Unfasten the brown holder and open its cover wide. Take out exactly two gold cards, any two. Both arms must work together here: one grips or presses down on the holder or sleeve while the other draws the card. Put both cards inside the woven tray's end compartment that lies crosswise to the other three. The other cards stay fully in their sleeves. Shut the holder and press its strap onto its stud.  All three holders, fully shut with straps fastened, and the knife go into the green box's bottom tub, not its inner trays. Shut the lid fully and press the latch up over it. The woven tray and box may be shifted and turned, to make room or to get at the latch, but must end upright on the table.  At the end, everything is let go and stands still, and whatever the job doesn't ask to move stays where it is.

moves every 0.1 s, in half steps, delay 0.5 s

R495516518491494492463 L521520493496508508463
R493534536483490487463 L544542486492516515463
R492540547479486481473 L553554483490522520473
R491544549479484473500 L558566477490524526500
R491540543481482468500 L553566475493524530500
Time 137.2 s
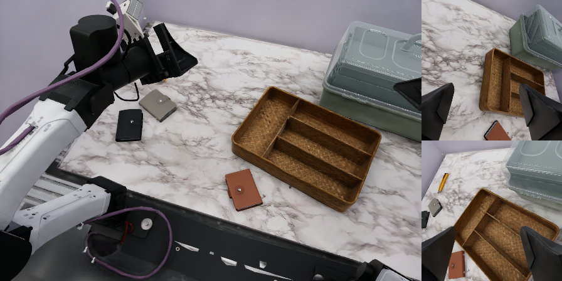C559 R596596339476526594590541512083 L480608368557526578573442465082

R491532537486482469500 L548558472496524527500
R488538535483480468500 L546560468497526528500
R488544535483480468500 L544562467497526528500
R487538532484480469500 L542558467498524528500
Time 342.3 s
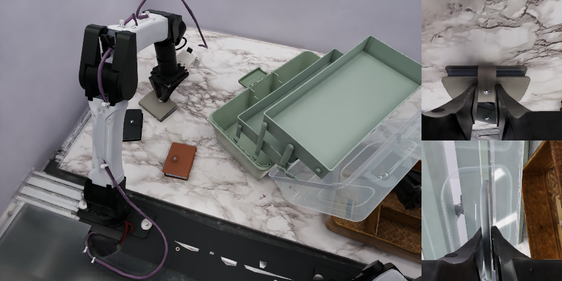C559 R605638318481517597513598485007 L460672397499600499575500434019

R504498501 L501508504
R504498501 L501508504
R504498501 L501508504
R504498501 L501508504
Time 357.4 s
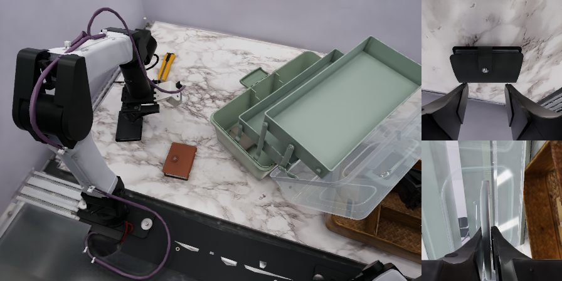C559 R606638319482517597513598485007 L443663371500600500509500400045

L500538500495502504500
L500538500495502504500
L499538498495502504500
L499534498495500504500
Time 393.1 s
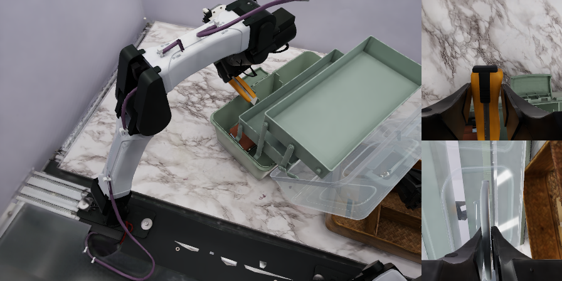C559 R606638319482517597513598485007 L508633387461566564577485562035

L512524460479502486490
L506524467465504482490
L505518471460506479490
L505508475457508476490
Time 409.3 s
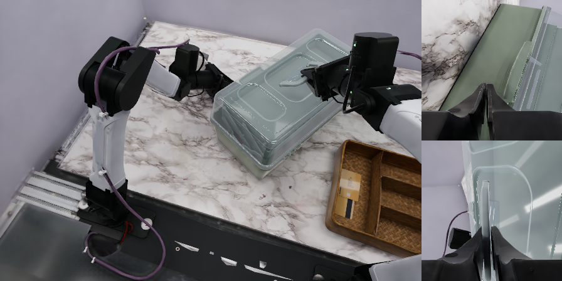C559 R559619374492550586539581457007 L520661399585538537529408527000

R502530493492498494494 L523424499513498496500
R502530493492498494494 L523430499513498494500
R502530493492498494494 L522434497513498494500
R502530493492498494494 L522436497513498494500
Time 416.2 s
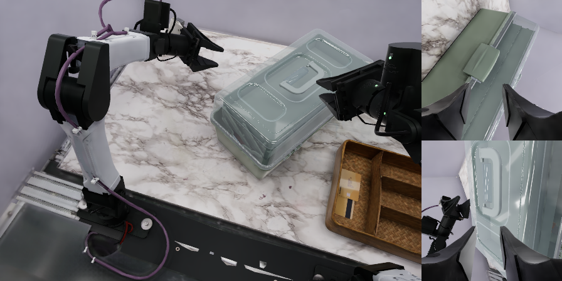C559 R562609353492552585541579455029 L502637404581545537535411530039

hold
hold
hold
hold
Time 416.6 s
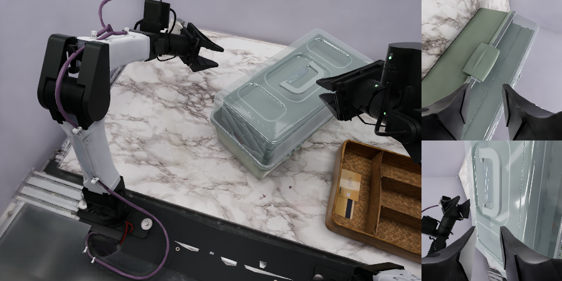C559 R562609353492552585541579455029 L502637404582544537535411530039

done
